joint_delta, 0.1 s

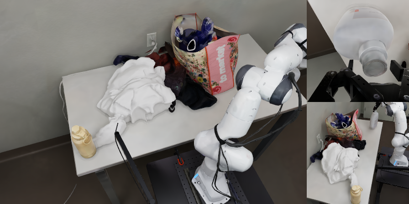R joints -47 29 -21 -79 27 118 -58, 385 -653 288, 30 -8 -95, 31 95 1, 74. Camera -337 422 1329, 55 -18 -81, -31 -95 0

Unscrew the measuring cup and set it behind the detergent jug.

R502577487656423361572499
